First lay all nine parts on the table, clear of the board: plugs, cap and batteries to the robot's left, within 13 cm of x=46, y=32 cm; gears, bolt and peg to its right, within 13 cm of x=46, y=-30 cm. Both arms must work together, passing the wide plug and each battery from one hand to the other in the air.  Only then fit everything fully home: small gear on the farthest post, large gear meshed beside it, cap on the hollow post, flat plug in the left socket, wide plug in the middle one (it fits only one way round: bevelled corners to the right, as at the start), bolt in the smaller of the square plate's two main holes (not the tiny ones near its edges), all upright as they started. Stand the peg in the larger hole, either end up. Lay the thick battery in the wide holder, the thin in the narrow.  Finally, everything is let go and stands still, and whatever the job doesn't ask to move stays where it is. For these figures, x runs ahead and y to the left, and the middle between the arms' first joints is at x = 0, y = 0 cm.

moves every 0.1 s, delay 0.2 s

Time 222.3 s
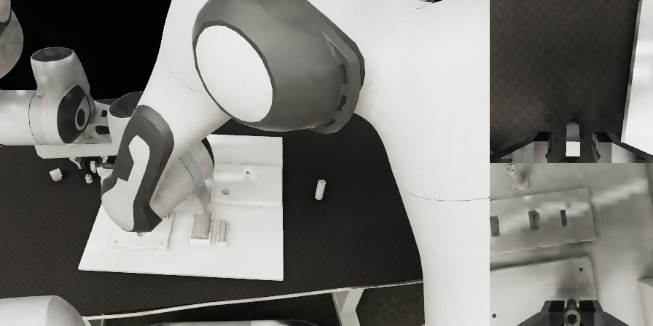C547 R460678378501600504598500481011e517542324 L417680415500600500600500507032e422545337

hold
R501498499500500500514
R501497499500500500513
R501494499500500500513 L500500500500499500468
R500492499 L500500500500499500468
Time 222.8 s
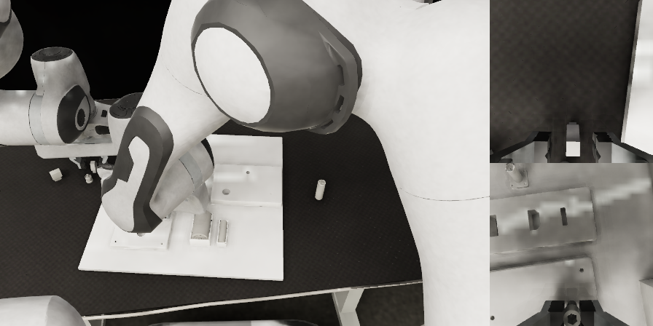C547 R460678378501600504598500481017e516542324 L417680415500600500600500507032e422545337

R500478499 L500500500500499500483
R501465499 L500500500500499500491
R515462501 L500500500500499500491
R531462502 L500500500500499500491
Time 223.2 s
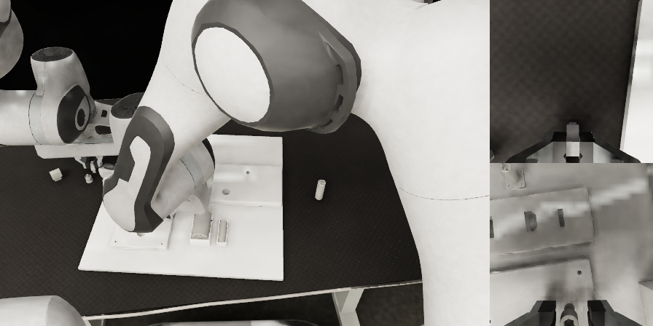C547 R460678379501600504598500480025e517542324 L417680415500600500600500507009e422545337

R542468501498499500500
R551476500498498499500 L502493499
R554481498498498500500 L504486498
R553485497498498500500 L505479497
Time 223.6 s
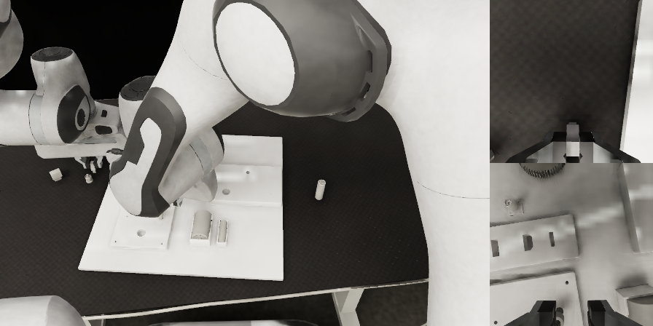C547 R466672383500600504598501479025e521538324 L417680415500600500600500507009e422545337

R551486496498497501504 L517476491500502500491
R551487497499497501500 L528474483499503500491
R549487497499498502500 L536475475499504500491
R549486497 L541477468499505501491
